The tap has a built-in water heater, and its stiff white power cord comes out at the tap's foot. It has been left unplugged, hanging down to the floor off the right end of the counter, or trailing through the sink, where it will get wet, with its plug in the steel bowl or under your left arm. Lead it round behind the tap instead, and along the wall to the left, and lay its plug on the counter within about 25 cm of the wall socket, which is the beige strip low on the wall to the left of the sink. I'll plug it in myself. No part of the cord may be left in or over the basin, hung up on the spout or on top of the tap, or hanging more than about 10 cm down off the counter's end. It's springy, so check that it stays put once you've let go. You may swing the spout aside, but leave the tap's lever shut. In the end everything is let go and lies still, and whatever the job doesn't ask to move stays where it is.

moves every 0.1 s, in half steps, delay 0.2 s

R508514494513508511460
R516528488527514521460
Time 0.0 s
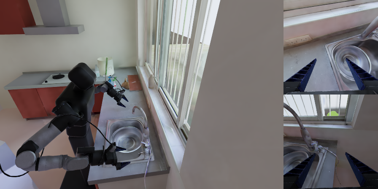C531 R479713402590526535536501407104e357665361 L461717560579560487483500401104e344688566

R525544483539522534460
R530554480547528543460
R531554481551528544469
R532554479551528544486
R531556476551530544500
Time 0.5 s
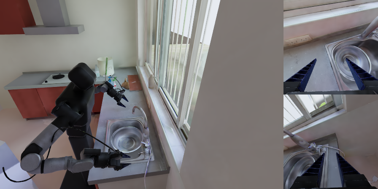C531 R483722399587539530516535408041e363667359 L461717560579560487483500401104e344688566

R531554476551530544500
R528554478549532543500
R528552478548534541500
R524552485550538539500
R525550483548540539500
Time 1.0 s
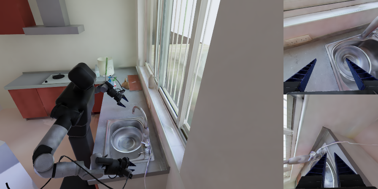C531 R491737394574559531464574443027e384663352 L461717560579560487483500401104e344688566

R520546492549542537500
R520540492550546535500
R514538496548548534500
R511538497546548534500
R510536501546548534500
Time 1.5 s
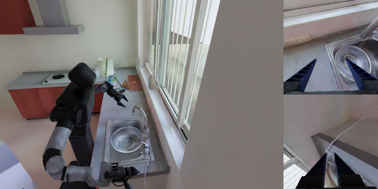C531 R496749391564568534427568502027e394670355 L461717560579560487483500401104e344688566

R508536501546550534500
R508532501541544530500
R508532501537540529500
R508522501527530521500
R504516501518520514500
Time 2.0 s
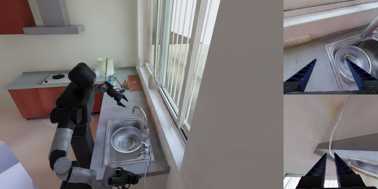C531 R498758391558573536425531558027e399675358 L461717560579560487483500401104e344688566

R502508501510510508500
hold
hold
hold
hold
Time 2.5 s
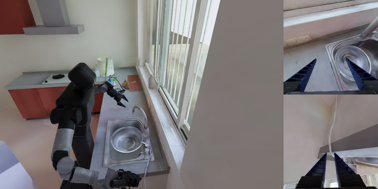C531 R499761391556573538431517570027e402677360 L461717560579560487483500401104e344688566

R510516508
R521532513
R527538515
R528536511499500497500
R515520505
R513518504
R518520504
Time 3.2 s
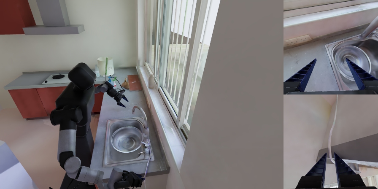C531 R504768395557573538431518570027e407684366 L461717560579560487483500401104e344688566

R517520507
R510512501
R510510503
R510510503
R510510503
